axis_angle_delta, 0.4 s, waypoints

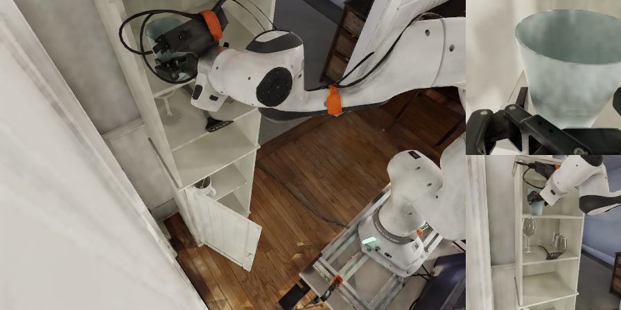R 628 345 927, 94 8 -35, 8 -100 -1, 88. Camera 79 605 1396, 41 -34 -85, -63 -77 0

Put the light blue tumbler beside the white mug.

position: 0.4 0.3 -0.1; rotation: -0.82 0.28 -0.51 0.5; gripper: 8.8
